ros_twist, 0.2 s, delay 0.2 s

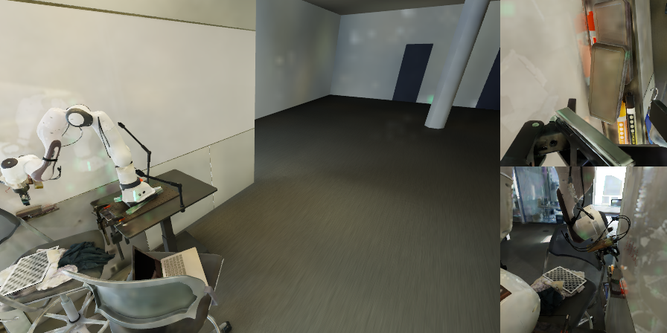R 513 -277 258, 0 -46 -89, 13 88 -46, 75. Camera 516 1583 1074, -68 -59 -43, -66 75 0

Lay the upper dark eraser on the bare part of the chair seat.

twist: {linear: {x: -0.028, y: -0.027, z: -0.087}, angular: {x: 0.03, y: 0.06, z: -0.07}}
gripper: {position: 0.069}
